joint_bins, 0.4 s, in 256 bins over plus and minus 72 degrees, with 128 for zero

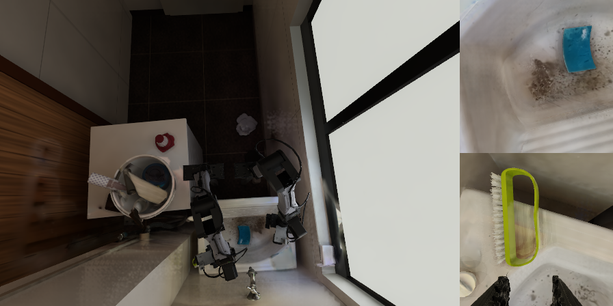R joints 15 125 75 -34 32 86, 408 -118 103, 22 -49 -84, -95 -30 -7, 28. L joints 26 93 38 -14 17 37, 296 222 126, 43 -12 -89, -25 -97 2, 94. Camera 133 -2 1228, -20 1 -98, 5 100 0

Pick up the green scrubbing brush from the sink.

128 128 128 129 128 128 62 128 128 128 128 128 128 254
